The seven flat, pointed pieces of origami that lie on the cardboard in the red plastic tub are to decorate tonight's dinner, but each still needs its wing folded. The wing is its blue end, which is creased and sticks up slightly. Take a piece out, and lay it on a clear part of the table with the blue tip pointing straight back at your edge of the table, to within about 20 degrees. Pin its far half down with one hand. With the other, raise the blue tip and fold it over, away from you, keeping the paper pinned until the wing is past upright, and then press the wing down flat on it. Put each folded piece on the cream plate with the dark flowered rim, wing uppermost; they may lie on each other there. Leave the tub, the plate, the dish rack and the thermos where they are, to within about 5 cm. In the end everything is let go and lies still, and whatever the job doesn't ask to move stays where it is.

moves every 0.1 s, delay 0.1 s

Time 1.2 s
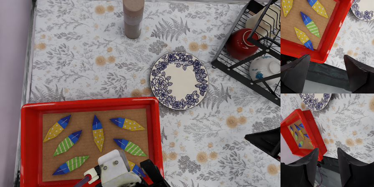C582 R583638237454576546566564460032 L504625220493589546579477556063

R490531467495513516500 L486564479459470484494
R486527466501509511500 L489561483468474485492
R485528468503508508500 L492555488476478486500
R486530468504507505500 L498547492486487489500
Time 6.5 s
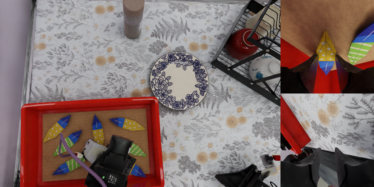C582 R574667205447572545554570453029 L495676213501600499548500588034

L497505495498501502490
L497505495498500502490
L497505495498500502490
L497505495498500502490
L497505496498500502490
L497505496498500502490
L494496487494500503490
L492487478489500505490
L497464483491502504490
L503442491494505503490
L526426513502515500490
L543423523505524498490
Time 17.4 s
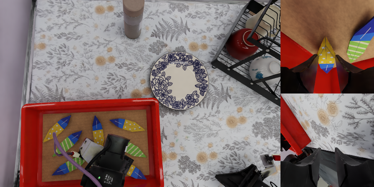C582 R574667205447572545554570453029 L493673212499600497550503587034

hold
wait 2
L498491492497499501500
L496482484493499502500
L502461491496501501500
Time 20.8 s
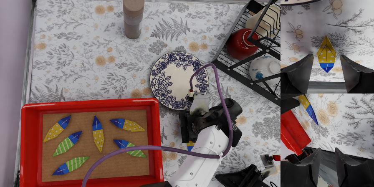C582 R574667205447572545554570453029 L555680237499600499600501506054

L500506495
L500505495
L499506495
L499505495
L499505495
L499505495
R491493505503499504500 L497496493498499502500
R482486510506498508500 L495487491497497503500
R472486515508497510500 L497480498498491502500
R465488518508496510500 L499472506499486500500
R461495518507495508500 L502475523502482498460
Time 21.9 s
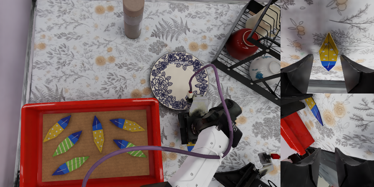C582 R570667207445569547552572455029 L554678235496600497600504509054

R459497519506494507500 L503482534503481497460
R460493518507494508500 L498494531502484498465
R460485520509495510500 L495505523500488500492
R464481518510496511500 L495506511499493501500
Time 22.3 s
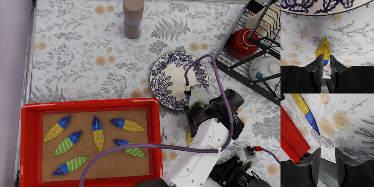C582 R564675210446572543556569454029 L554676243499600499598501521006

R470484515509496510500 L500502506500495500500
R480491510507497507500 L501497506501496499500
R487497507505497505500 L502495506501496499500
R490497505504497504500 L502495506501496499500
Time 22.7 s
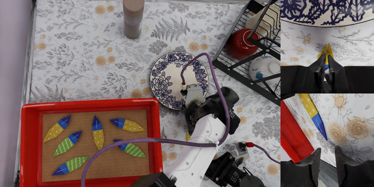C582 R559675212443569544553573457029 L554678243498600498598503522006

R493497503504497503500 L501495506501496499500
R495497502503498502500 L501495506501496499500
R497497502503498501500 L501496506501497499500
R498497501503498501500 L500497504
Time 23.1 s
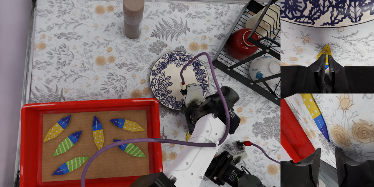C582 R558675213441568545553574458029 L554677244499600499597502525006

R498497501503498501500 L500498501
R498497501503498501500
R498497501503498501500
R499499501
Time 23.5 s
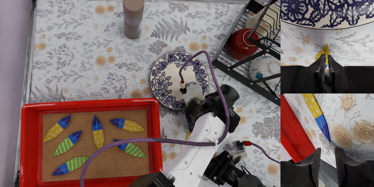C582 R557675213440566545553575460029 L555677245499600499597501526006

hold
hold
hold
hold
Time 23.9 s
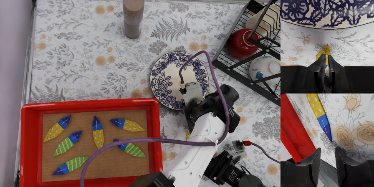C582 R557675213439565545553576462029 L554677245499600499597501526006

hold
L500498497500504500526
L501497493500507500526
L501497483500511500540
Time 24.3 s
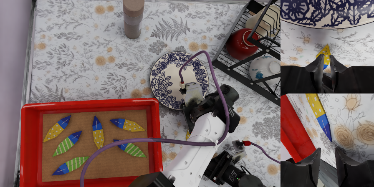C582 R557675213439565545553576462029 L554676245499600499597502525030

L501497475500515500529
L502497469500517499523
L503495469501517498506
L504495481503512497500
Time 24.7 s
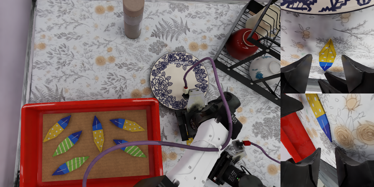C582 R557675213439565545553576461029 L554678237496600496599505514059

L504497491503509496500
L503501497503506496500
L501504498502504497500
L501506498502504497500
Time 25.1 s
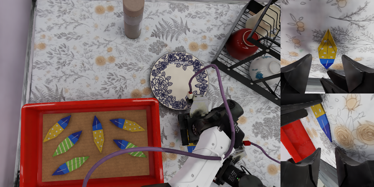C582 R557675213439565545553576461029 L555679235497600497599504509059

L501506498502503497500
L501508498502503498500
L499511497501503499500
L497513495500503500500
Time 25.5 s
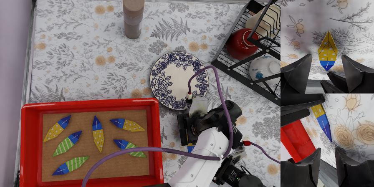C582 R557675213439565545553576461029 L555680235498600498600503509059

L495516494500503500500
L493518492499503501500
L491519491498503502500
L492515491498503503490
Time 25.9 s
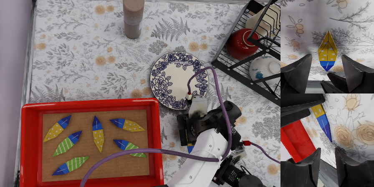C582 R557675213439565545553576461029 L555680235499600499600501509059

L492511492498503503490
L493510493498503503482
L494510494499503503489
L493511494499503503482
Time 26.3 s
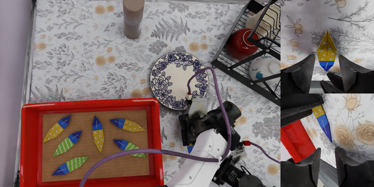C582 R557675213439565545553576461029 L555680235500600499600500509040

L492513494499503503489
L492513494499503503492
L492513494499503503495
L492513494499503503495
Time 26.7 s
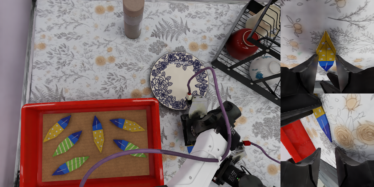C582 R557675213439566545553576461029 L555680235500600499600500509034

L492513494499503503495
L492513494499503503505
L492513494499503504500
L492513494499503504500
L492513494499503503500
L493507499501502504500
L493500503503501506500
L497494512512500505500
L502487520520499504500
L504486513526500502500
L503484506531501502500
L501486500529501500500
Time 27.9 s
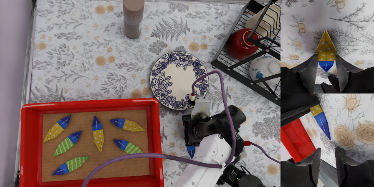C582 R557675213439566545553576461029 L555678236495599514600504507034

L501488497524501499500
L501492500515500498500
L500495501508499498500
L499496497498500498500
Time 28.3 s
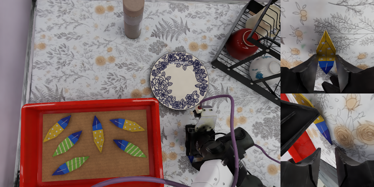C582 R557675213439566545553576461029 L555676232495596528600504505034

L498496490490502498500
L499496493483501497500
L502495499477500496500
L503502509478499496500
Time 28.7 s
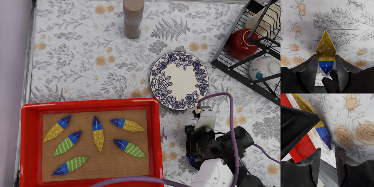C582 R557675213440566545553575461029 L555674232497598517600502506034

L501511509480500498500
L497515500485502500500
L498514495490504500500
L499510493494504499508
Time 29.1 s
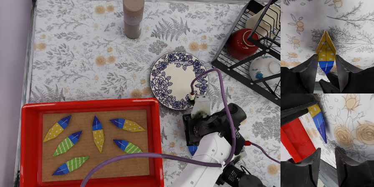C582 R557675213440566545553575461029 L555679235497600502600503509034

L499508495496503499500
L499507497497503499517
L498508498498502500517
L496507496497502501513
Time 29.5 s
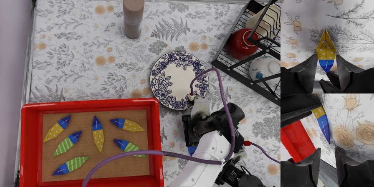C582 R557675213440566545553575461029 L556679234498600500600502508050

L493505495497502502500
L494497495497500502500
L494488495497499502500
L496481503498494500500
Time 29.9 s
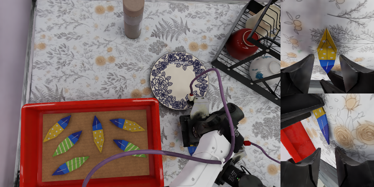C582 R557675213440566545553575461029 L555679233496600499600504508050

L500475513500489498500
L500481526501486497460
L498490535501484497460
L496503528500488499468
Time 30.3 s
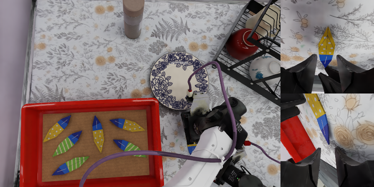C582 R557675213440566545553575461029 L555672240499600501598500519012

L495515518498492501500
L496516504497497502500
L499510501
L502504500
